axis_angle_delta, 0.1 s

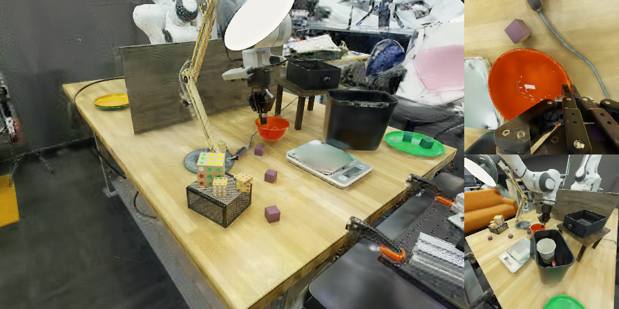R 645 -25 66, -28 4 -96, 95 -13 -28, 3. Camera 35 587 423, 68 -54 -49, -61 -79 1

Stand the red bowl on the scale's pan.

position: 0.1 0.0 0.3; rotation: -0.72 -0.69 0.03 0.2; gripper: 0.0
